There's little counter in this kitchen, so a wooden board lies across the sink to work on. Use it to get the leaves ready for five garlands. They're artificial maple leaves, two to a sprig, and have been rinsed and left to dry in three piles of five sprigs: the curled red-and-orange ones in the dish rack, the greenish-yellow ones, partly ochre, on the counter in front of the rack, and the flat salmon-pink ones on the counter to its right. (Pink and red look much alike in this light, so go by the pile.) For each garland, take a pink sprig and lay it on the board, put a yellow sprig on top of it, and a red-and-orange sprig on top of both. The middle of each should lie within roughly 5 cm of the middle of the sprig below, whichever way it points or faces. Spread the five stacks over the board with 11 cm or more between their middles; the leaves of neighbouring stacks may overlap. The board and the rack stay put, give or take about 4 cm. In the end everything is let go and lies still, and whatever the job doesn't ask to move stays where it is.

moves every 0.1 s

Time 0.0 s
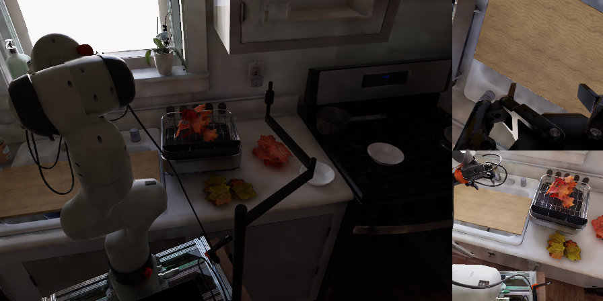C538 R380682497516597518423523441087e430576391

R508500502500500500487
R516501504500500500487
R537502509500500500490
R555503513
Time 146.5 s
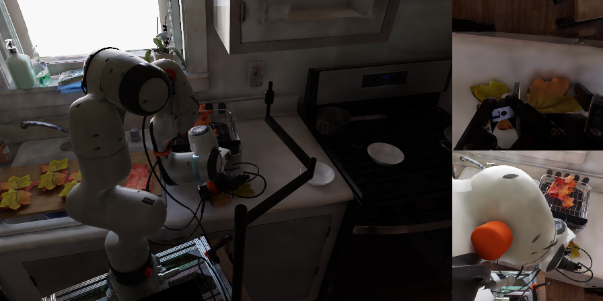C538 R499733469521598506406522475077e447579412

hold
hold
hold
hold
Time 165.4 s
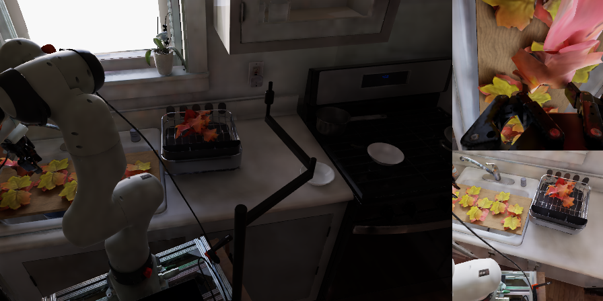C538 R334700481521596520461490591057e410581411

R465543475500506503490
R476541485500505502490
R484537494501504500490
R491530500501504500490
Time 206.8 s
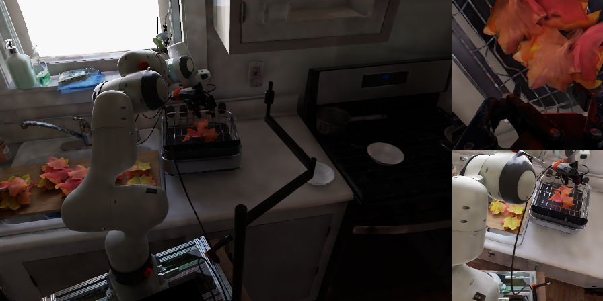C538 R481707572534593490419535547076e432618464

R500504503501497502500
R500503503502497502500
R500503503502497502500
R500503503502497502500
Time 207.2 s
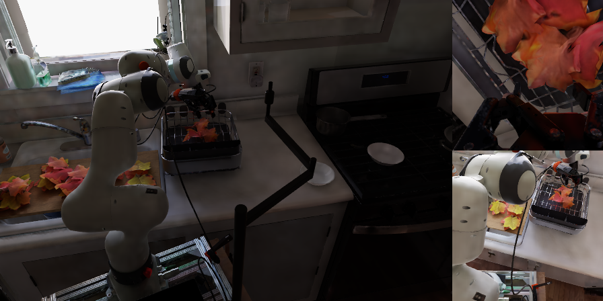C538 R481708573534594491418534547076e432618464

R500503501501497502467
R500502500500498502467
R499500499500499502470
R499499499500499501479
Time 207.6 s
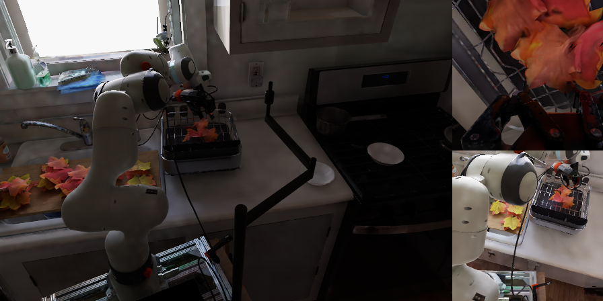C538 R481709573533594492417533545054e433618464

R498498499500500501488
R498498498500500500490
R498498498500500500490
R498498498500500500490
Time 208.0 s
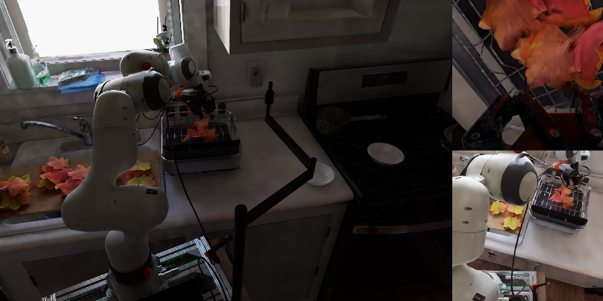C538 R481709573532594492417532545053e433618464

R498498498
R498498498
R498498499
R498498499
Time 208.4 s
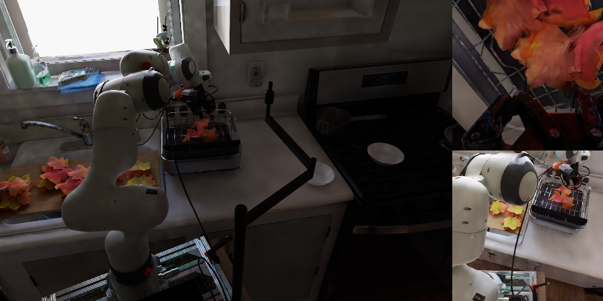C538 R481709573532594492417532545053e433617464

R498498499
R498499499
R499499499
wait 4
R504497498
R507494496
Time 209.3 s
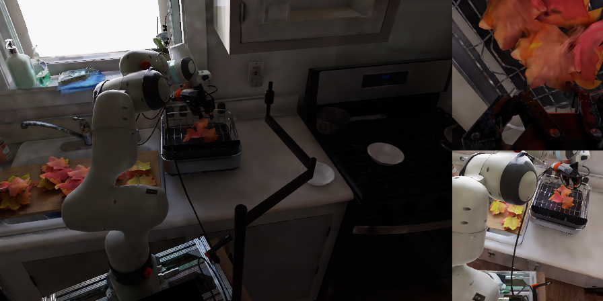C538 R481708573532594492416532545052e433617464

R510491494
R512488492
R513484492
R513481492
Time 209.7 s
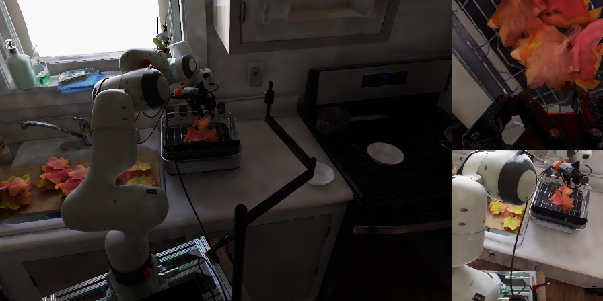C538 R482705572532595493417531545052e433614462

R508473491
R504465491499500500490
R494458485500501501490
R485455479501502501490
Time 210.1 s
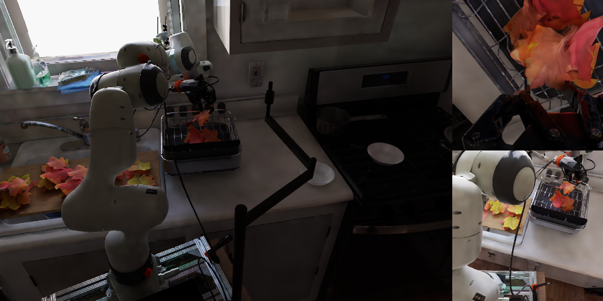C538 R481694569530595493416530546052e433609458

R473460469502504503490
R465466462503507504490
R457475454504510505490
R452482450505512507490
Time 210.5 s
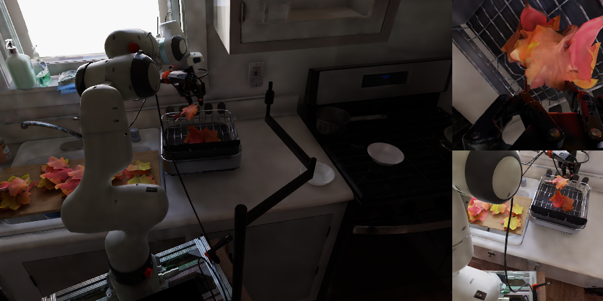C538 R468683560525597494417524550051e430597447

R447491447506513507490
R444496447508514508490
R442503447509514509490
R440507447509515509490
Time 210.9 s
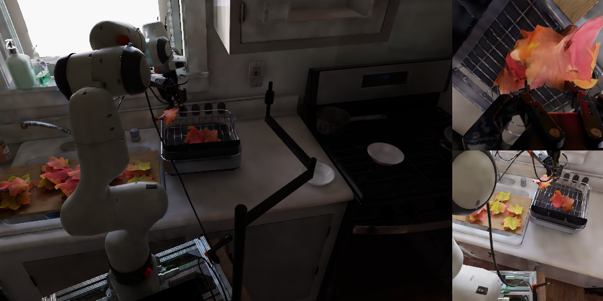C538 R449681545517599496421515560051e428586432

R438512447509515510490
R437515449508516511490
R437518451508516511490
R439520453508516511490
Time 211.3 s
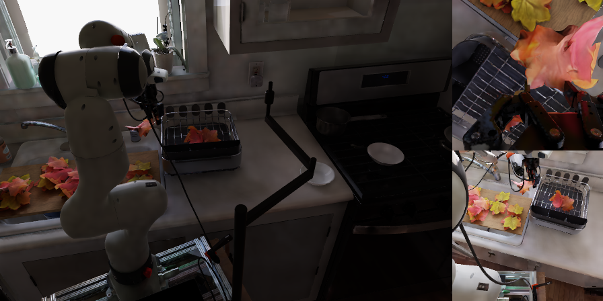C538 R428686529506600500428505569051e430579416

R441523456508516511490
R443525458508516511490
R448528462507516510490
R452531467506515509490
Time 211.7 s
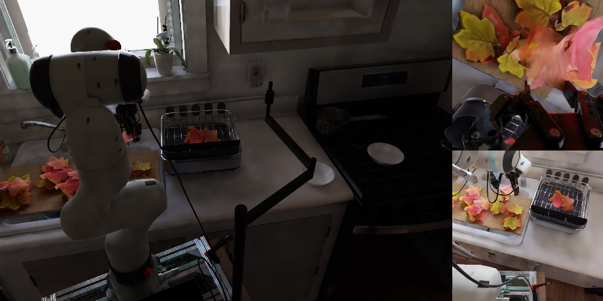C538 R409694514497600505436495577051e431577406

R461535475505513508490
R469538482504511506490
R481537493503509504490
R490535501503507503490
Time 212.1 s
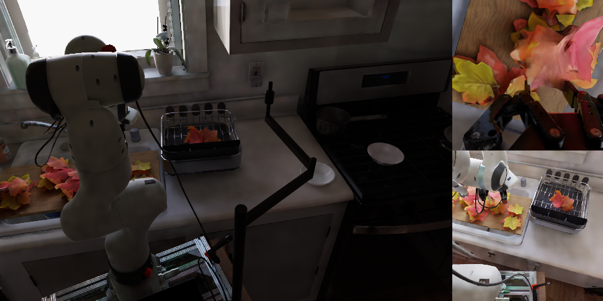C538 R398706504492599507441490580051e431577404

R497530510502506502490
R500527515502506501490
R502521518502505501490
R502517519502504501490
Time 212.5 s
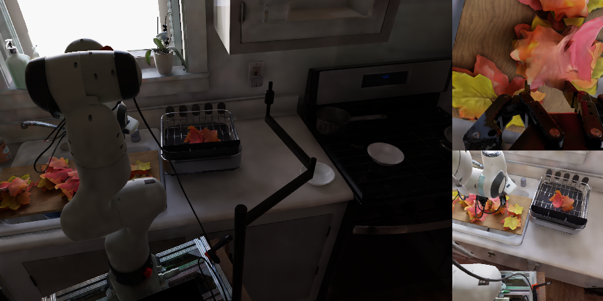C538 R397712502491599508444489582051e429577408

R502511518502503501490
R502509517
R503509516
R503508516
